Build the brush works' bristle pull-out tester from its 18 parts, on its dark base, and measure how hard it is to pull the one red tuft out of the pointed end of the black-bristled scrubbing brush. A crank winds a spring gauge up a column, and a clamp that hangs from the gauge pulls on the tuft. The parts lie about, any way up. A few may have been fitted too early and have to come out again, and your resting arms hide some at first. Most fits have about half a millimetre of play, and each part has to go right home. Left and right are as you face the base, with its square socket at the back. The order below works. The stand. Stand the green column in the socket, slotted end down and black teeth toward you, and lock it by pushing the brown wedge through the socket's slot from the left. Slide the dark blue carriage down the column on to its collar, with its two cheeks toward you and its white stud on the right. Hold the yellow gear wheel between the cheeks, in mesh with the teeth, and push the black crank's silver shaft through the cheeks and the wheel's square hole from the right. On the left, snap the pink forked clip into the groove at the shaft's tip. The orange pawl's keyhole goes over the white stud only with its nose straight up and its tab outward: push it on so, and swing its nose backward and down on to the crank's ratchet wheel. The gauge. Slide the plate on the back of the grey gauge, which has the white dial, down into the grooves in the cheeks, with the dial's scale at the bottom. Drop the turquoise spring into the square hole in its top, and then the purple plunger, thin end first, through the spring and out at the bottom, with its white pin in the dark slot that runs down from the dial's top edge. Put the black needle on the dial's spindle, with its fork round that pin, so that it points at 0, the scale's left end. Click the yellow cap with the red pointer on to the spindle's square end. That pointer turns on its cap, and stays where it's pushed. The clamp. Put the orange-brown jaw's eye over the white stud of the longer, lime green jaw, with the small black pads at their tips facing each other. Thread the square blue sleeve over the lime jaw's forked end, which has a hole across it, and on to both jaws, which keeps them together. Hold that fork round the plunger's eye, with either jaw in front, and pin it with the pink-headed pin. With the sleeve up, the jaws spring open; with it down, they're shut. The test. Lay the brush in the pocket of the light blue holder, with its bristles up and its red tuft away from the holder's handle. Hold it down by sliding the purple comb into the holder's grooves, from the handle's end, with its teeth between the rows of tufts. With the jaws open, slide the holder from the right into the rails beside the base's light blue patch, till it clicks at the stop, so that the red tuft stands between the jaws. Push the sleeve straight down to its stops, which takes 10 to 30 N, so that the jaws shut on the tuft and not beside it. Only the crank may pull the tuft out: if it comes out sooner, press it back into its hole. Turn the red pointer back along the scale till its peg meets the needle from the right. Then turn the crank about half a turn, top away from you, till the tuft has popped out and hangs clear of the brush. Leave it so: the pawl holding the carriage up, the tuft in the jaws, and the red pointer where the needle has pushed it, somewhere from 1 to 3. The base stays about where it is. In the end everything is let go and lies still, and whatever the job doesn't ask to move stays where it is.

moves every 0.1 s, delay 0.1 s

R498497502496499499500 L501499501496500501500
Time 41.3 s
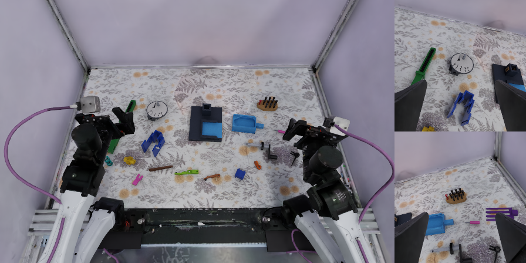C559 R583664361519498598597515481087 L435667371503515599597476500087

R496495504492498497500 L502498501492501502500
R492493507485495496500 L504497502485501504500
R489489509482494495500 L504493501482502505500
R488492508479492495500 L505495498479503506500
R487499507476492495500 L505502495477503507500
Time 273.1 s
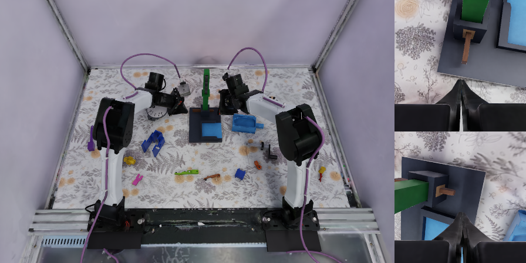C559 R521725414463576554593531520000 L490729418584551516519499402000

R499503502 L500486501503501499500
R499503502 L502491501
R499503502 L502497500
R499503501
R499503501 L502502500
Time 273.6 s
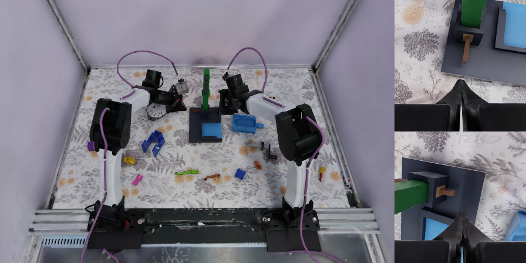C559 R521725414463575554593531520000 L489724418585550516518501402000

R500504500 L501502501
R500504500 L501502501
R500504499 L501502501
R500504499 L502502501
R500504499 L501502501
R500504499 L501502501
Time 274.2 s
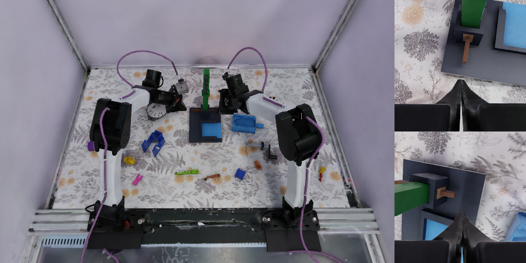C559 R521725415463575555593531520000 L489724418585550516518501402000

R500502499 L500503501
L500503500
L499504500
L499503500
L499503500
L500504500
L499503500
R502489497 L491495500499497501530
R503477494 L483487499498495502530
R502457488502499501500 L471472494497490504526
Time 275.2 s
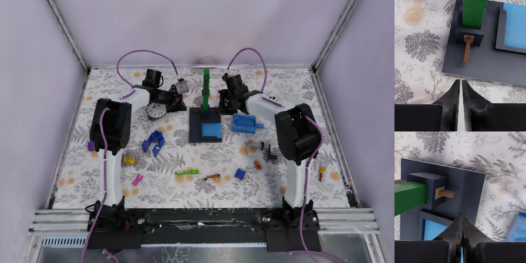C559 R521725414463576554593531520000 L489724419585550517518502402017

R501437483503498501500 L460457490496485506500
R493422477507495502500 L451444485496481507500
R486416474511493503500 L449443479495479507500
R475430468513490503500 L450453471492478507500
R469448463514488502500 L450466465489477508500
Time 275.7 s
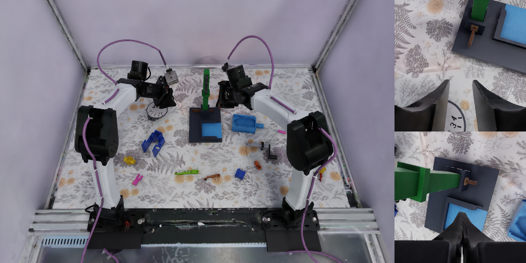C559 R517704410458570558591532527000 L476706416578554530534504406030

R467473466514488502540 L453477463488478507500
R470492469514489502540 L457482464489478507500
R476503476513491503540 L462486467490481506500
R479509479514492505516 L465488467490481505500
R478509479516492507512 L465489466491481505500
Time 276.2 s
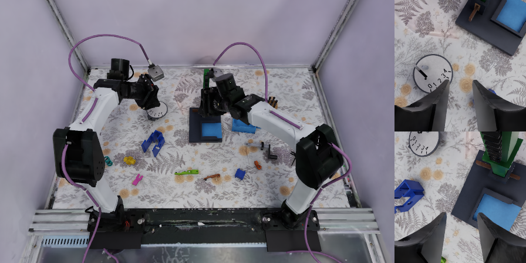C559 R503698396447560559584530545045 L462693405566562543554501416030

R479508478517492508505 L465491465491481504500
R481507476518493509500 L466491463492480504500
R485506476518493510500 L467492463492480504500
R489506476517494510500 L468495462492480504500
R483501486518493511500 L468497461492480504500
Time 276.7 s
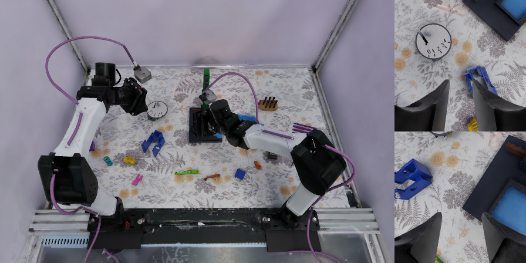C559 R497710383437551559577528558053 L451686393554567552569500428030

R476496497519492511500 L468498459492479503500
R473492504518492511500 L470501461492480503500
R470500507517491509500 L471503460493479503500
R469507505516489507500 L471504458493479503500
R470507503515489507500 L473507462493480503500
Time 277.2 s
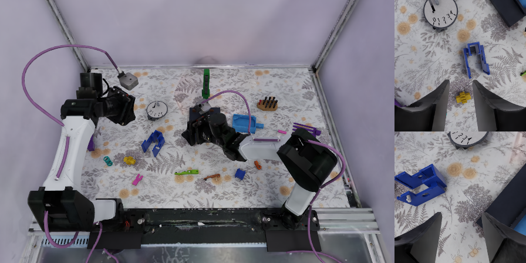C559 R488712382428533560569524569053 L442681380540570559582501443030

R467506501518487508500 L474507463493480502500
R464500500520486510500 L477509467493481502500
R469493500518487509500 L481512474493485501500
R472491498518488510500 L485512480494487501500
R475486497518489510500 L488512485495490501500
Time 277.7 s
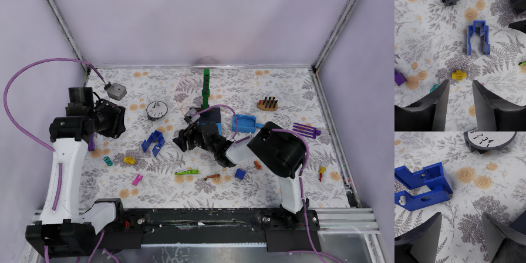C559 R478722381420523555559516579053 L435680367527572564591502458030

R477488497518489510500 L489512488495491501500
R481492495515490508500 L490510490496492501500
R486492494514491507500 L492509493497493500500
R489490494513492507500 L493509496497494500500
R490491494512492507500 L494510497497495500500
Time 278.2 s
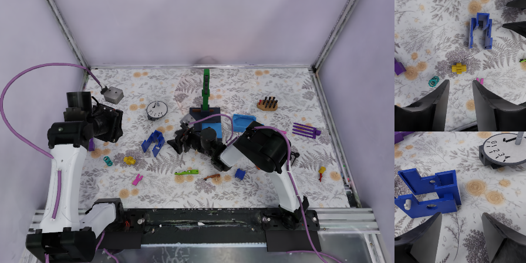C559 R472723381414510550551508586053 L434680364524573564593502463030

R491493493511492506500 L494509498497495500500
R495495493510493505500 L494509498497496500500
R498494492510493505500 L495507499498497500500
R499493493508494504500 L497504500
R500494494506495503500
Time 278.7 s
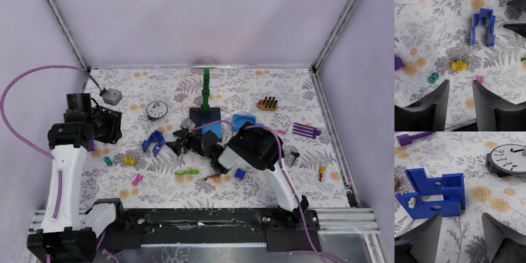C559 R470724379411501546546502589053 L432682363521575563594501466030

R501496495504497502500
R502498495503497501500
R502500496502498501500
R502501496
R503503496
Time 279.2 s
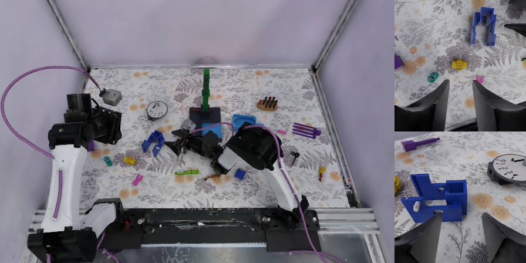C559 R470722379410497544544499590053 L432683363521575562594501467030

R503504496
R503504497
R502503498
hold
hold
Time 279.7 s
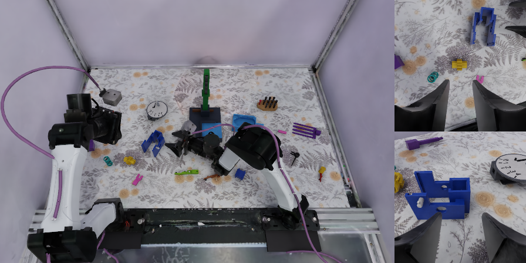C559 R470722378409497542542499591053 L432683363521575562594501467030

hold
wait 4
R492501504499500499500
R485501506
R481502508499499499500
R482501507
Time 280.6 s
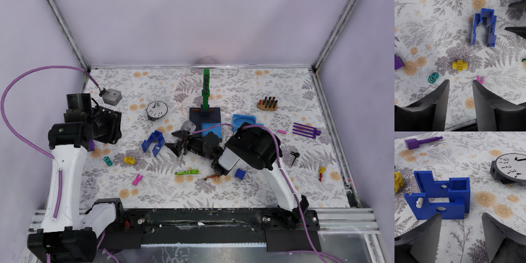C559 R469723378409497542542499591053 L432683363521575563594501467030

R483502505
R485502504
R484501505
R485500505
R486500505
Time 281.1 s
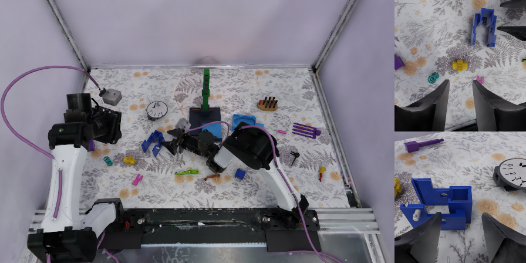C559 R465723380409497541541499591053 L432683363521575563594501467030

R487500506
R488500505
R489501505
R491501503
R492500503
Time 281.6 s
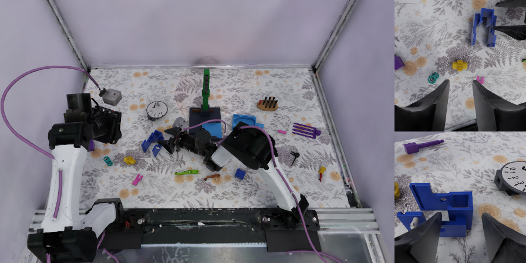C559 R462723381409497541541499591053 L432683363521575563594501467030

R494499503
R494498503
R494498503
R494498503
R495498503
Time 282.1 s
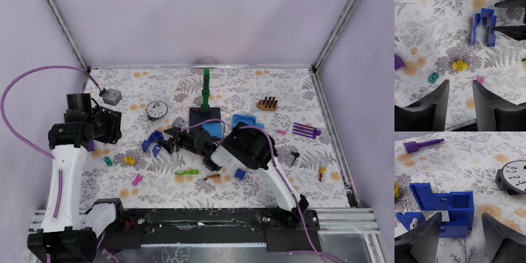C559 R461723381409498541541499591053 L432683363521575563594501467030

R497500502
R499502501
R500502501
hold
hold
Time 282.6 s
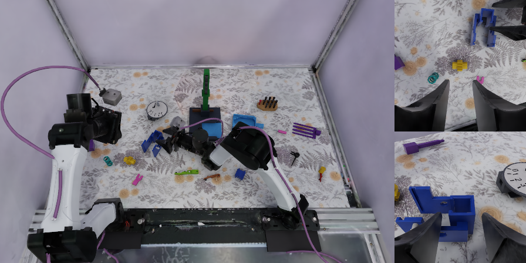C559 R460723381409498541541499591053 L432683363521575563594501467030

R500498501
hold
hold
R500499500501500500468
R500499500501500500468
R500499500500500500477
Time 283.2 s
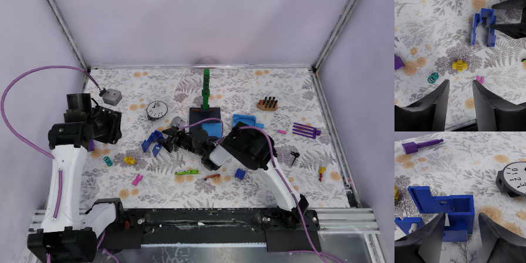C559 R460723382409498541541499591038 L432683363521575563594501467030

R500499500500500500490
R500499500500500501490
R500499500500500500490
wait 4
R500495500
R500491500
R500481500
R500472500
R499456503
R497441506
R495425513503498503490
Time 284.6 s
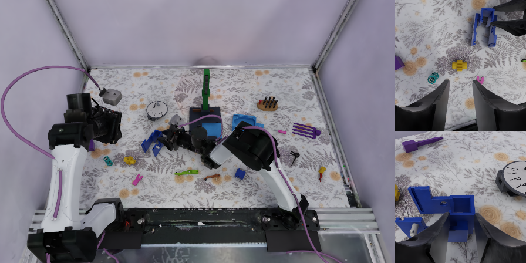C559 R460721382409503541541500591032 L432683363521575563594501467030

R494415520503497504490
R496416525503495503490
R502422529502494501490
R508429530501492500490
R510434528500491499490
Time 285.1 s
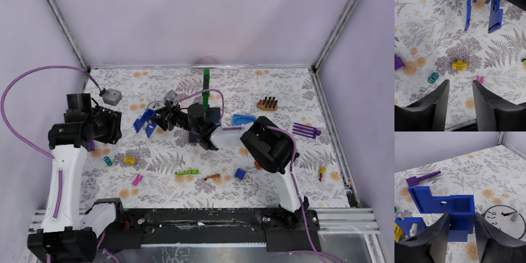C559 R457695391408498540540499592032 L432683363521575563594501467030

R515436526500489499490
R518434524500488499490
R524432521501487499490
R529433519501486499490
R534438515501486499490
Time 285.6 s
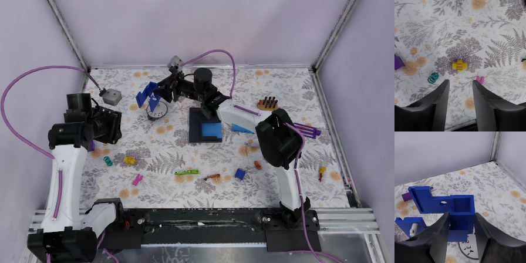C559 R462673407406498533533499594032 L432683363521575563594501467030

R538443513500485499490
R542451509499485498490
R545457507498485497490
R549468504497484497490
R551477502496484496490
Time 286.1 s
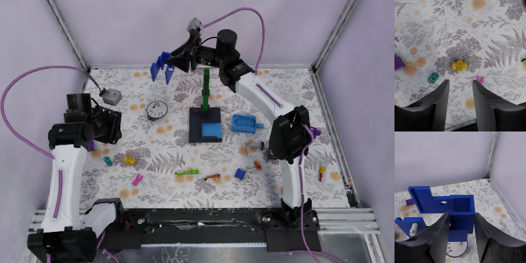C559 R477648416403495523523494597032 L432683363521575563594501467030

R549488498495484496490
R547492495495485496490
R541494491495486496490
R541499489496486497490
R541504489496487498490
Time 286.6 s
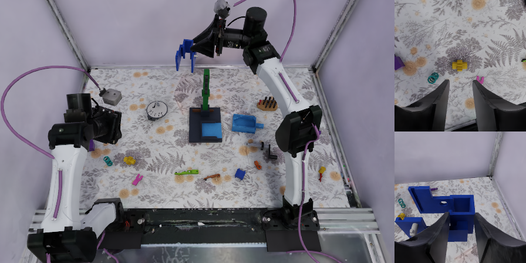C559 R496639419401497511511495599032 L432683363521575563594501467030

R540509490496488498490
R530509490496490498490
R520514488497492499490
R512520487497493499490
R510522488497494499490
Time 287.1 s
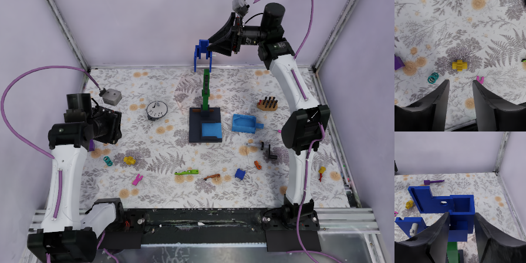C559 R507641420400498503503497600032 L432683363521575563594501467030

R510510486500495500490
R510494486504496501490
R510491486505496501490
R509490487505497501490
R508492487504497501490
